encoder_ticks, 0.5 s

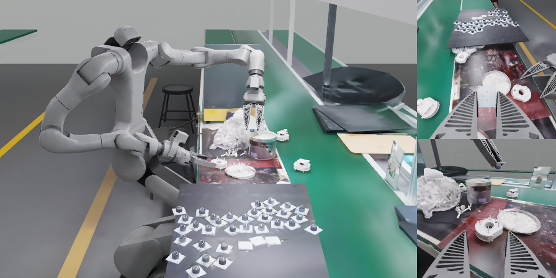R joints -127 -28 -25 -140 -2 -23 9, 322 78 36, 65 65 -39, 71 -70 0, 83. L joints 50 76 29 -110 -34 35 -72, 484 200 178, 13 -63 -77, -98 -21 1, 40. Camera 963 -1665 818, -32 88 -34, 94 35 0
604,1732,1760,459,2022,1783,2150,83,2611,2918,2377,801,1662,2447,1230,40

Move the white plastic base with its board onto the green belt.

693,1783,1711,531,2009,1764,2147,82,2611,2918,2377,801,1662,2447,1230,28
